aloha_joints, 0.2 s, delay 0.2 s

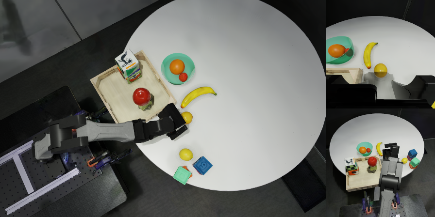R joints -19 128 80 10 -17 -13, 536 -140 67, 81 4 -59, 4 -100 0, 73. Camera 394 -290 1123, 11 21 -97, 87 -49 -1
[-0.329, 2.227, 1.388, 0.179, -0.299, -0.227, 0.99]

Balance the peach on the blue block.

[-0.313, 2.349, 1.513, 0.174, -0.284, -0.217, 1.00]
